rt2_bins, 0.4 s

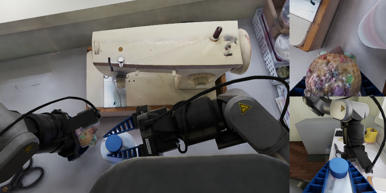R 207 73 249, -20 94 -27, 98 21 -1, 37. L 258 183 63, 14 -32 -94, -91 -41 0, 76. Camera 136 4 900, 26 -1 -97, -4 -100 0

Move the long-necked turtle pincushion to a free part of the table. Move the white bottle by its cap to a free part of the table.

0 146 192 129 128 127 93 255 152 190 129 127 128 122 128
